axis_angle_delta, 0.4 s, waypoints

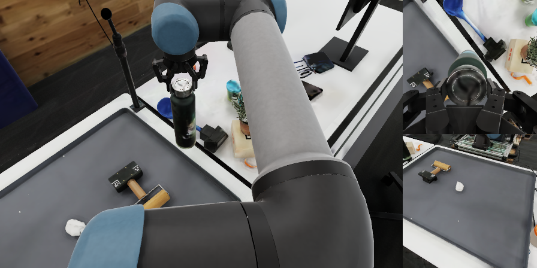R 537 -343 323, -1 1 -100, -63 -78 0, 53. Camera 153 2 812, 39 -44 -81, -74 -67 0

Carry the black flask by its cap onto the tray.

position: -1.2 9.8 -2.6; rotation: -0.62 -0.27 -0.74 0.8; gripper: 1.3
